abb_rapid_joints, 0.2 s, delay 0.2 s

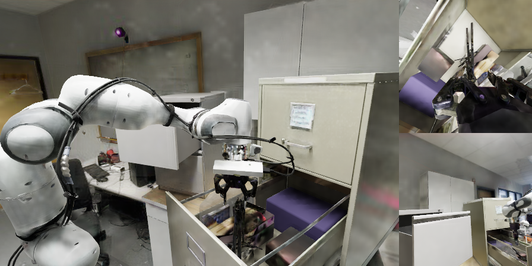R joints 4 -8 -40 -115 -7 107 -54, 400 -325 366, -5 0 -100, -36 93 2, 62. Camera -150 -576 768, 80 55 -25, 56 -83 -4
MoveAbsJ [3.6,-8.1,-39.7,-115.1,-7.3,107.0,-54.0], vmax, fine, tool0;
g_MoveTo 62.1;

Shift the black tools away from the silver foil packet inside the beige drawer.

MoveAbsJ [3.0,-6.8,-39.6,-114.1,-7.7,107.7,-53.6], vmax, fine, tool0;
g_MoveTo 61.8;
